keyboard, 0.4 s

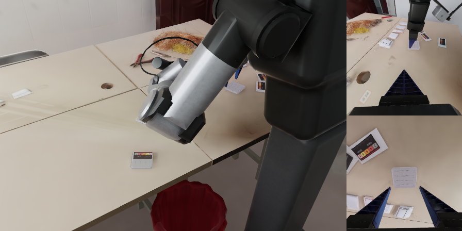R 252 697 1119, 0 100 0, -64 0 -77, 82. L 120 654 992, 48 54 69, 83 -1 -56, 0. Camera 727, 0 62 78, 100 -1 0

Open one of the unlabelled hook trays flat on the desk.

R> f9 w1 x1
